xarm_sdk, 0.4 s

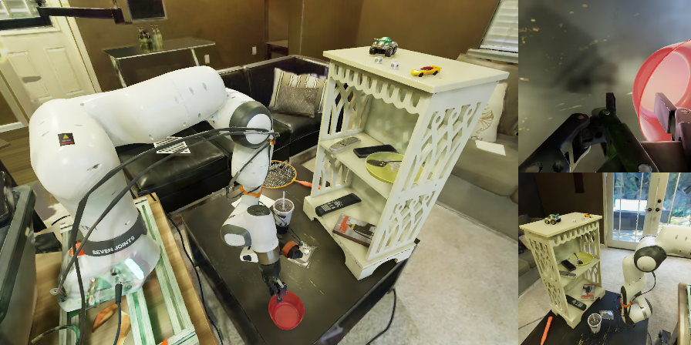R 360 -121 41, 0 -32 -95, 1 -95 32, 39. Camera 83 -496 912, 41 70 -59, 86 -51 -2
arm.set_servo_cartesian([360.1, -120.7, 40.9, 161.3, 0.5, 0.7])
arm.set_gripper_position(390)

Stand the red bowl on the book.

arm.set_servo_cartesian([363.3, -123.6, 34.8, 161.4, 0.2, -0.1])
arm.set_gripper_position(394)
